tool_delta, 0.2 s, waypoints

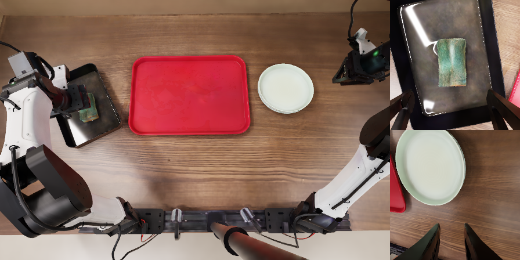R 410 645 356, -29 96 3, 95 29 -6, 26. L -363 685 306, -9 94 33, 96 -1 29, 76. Camera 806, -1 95 31, 100 1 0

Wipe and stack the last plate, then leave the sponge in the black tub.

R495506504501497500501 L512496480501506500499
